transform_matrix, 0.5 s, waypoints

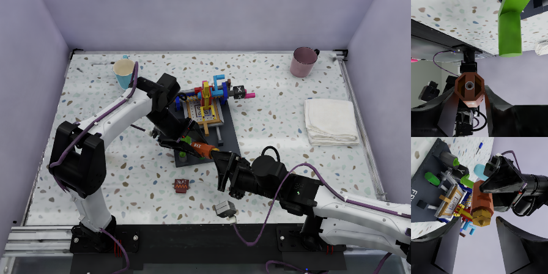R 184 -27 180, 42 80 -42, -4 48 88, 56. L 224 25 162, -31 -57 -76, 87 -49 1, 36. Camera -168 10 949, 48 0 -88, -1 -100 0
right matrix: -0.908 -0.044 0.417 0.184 0.346 0.482 0.805 -0.027 -0.236 0.875 -0.422 0.180; gripper: 0.056
left matrix: 0.375 0.874 -0.308 0.224 0.664 -0.485 -0.570 0.025 -0.647 0.009 -0.762 0.162; gripper: 0.036

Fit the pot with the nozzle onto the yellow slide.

right matrix: -0.896 -0.058 0.441 0.189 0.364 0.474 0.801 -0.027 -0.255 0.879 -0.404 0.185
left matrix: 0.375 0.874 -0.309 0.224 0.663 -0.485 -0.571 0.025 -0.649 0.009 -0.761 0.162; gripper: 0.000
